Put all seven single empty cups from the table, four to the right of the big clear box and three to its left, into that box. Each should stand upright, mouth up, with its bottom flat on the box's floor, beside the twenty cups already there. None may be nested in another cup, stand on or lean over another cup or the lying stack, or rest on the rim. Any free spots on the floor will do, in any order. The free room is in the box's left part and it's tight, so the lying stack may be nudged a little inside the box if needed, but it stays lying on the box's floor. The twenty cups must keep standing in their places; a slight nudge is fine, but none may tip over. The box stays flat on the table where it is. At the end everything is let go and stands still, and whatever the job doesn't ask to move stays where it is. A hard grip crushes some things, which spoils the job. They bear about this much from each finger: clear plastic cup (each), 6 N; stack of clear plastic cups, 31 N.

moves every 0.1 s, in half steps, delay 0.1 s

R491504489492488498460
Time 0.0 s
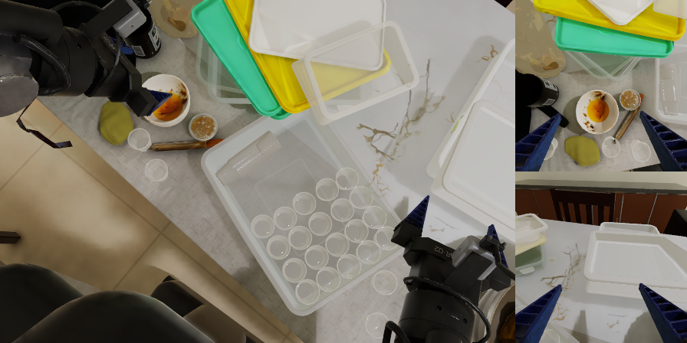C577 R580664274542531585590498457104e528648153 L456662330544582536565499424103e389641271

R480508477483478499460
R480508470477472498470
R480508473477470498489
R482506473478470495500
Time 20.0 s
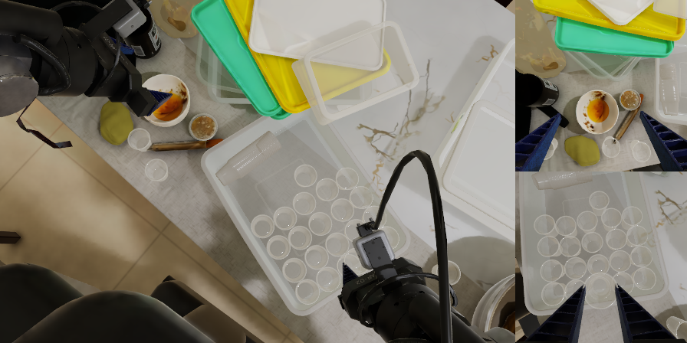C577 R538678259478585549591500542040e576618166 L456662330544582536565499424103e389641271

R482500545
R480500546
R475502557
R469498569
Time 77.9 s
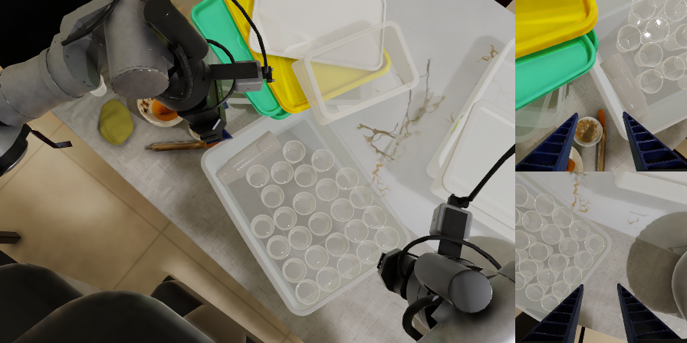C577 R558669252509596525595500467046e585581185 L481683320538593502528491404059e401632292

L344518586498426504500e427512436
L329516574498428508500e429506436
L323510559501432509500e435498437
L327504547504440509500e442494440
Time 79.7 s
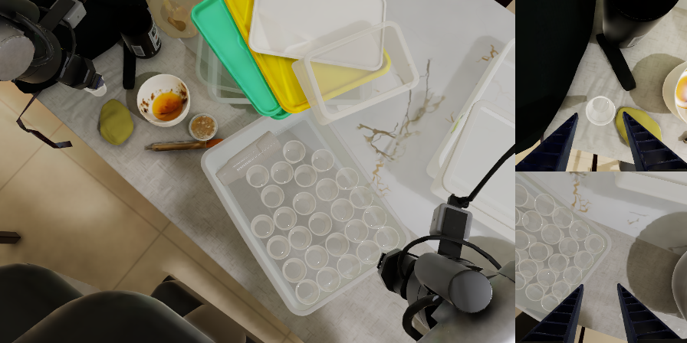C577 R558669252509596525595500467046e585581185 L417691342513595529591500459059e378634268

hold
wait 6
L500512500
L500524500
L499524498
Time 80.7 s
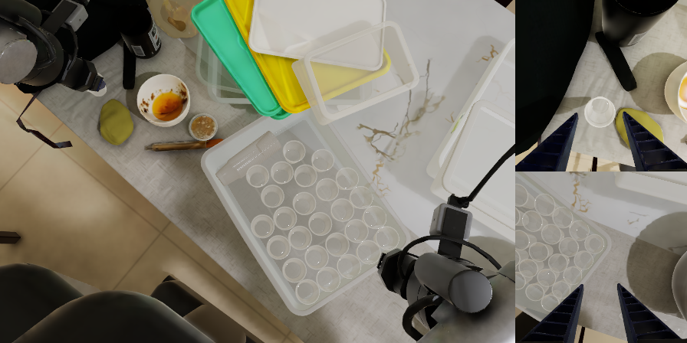C577 R558669252509596525595500467046e585581185 L418694342513595529591500459059e379635267

L499522498
L500524500
L499516498500500500478
L499506498500500500478
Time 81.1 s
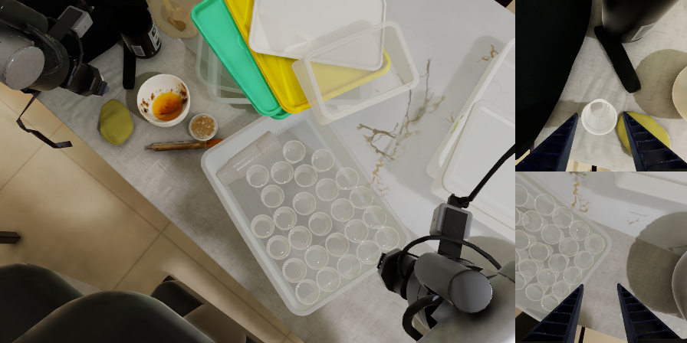C577 R558669252509596525595500467046e585581185 L418698341513595529591500459051e380636267

L498500501500500500487
hold
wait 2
L500488500
L500476500
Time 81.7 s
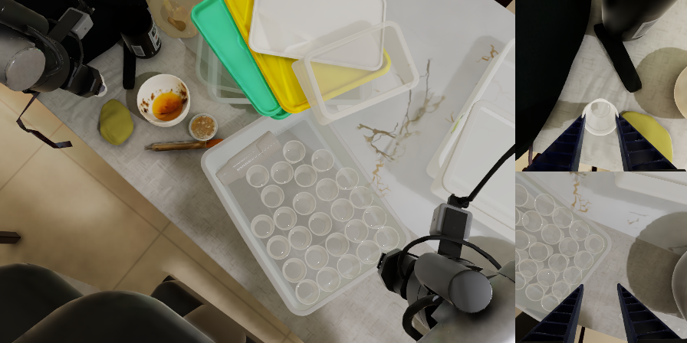C577 R558669252509596525595500467046e585581185 L417698341513595528591500459039e379636266

L499468503
L499476503
L499476503
L501472502
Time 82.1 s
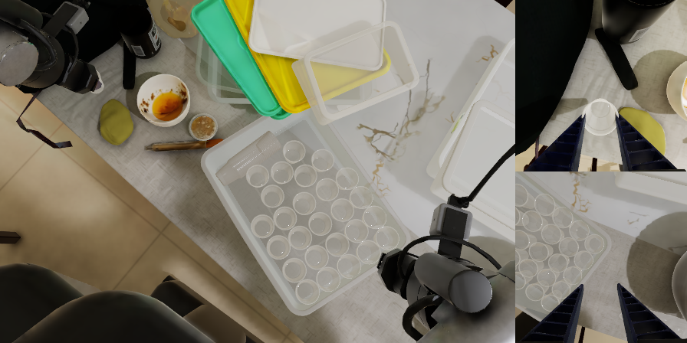C577 R558669252509596525595500467046e585581185 L417693341513595528591500459039e378634268

L502466503
L501466502e483474514
L499466503e480470513
L497478502
